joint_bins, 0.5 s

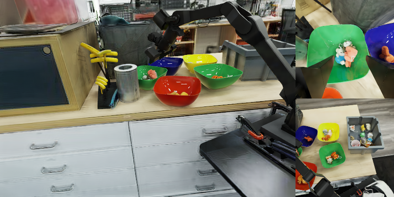R joints 21 135 126 -44 0 -5, 561 217 148, 57 23 -79, 43 -90 5, 67. Camera -187 581 387, 81 -33 -48, -41 -91 -6

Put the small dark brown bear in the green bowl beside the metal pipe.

97 75 79 116 133 141 197
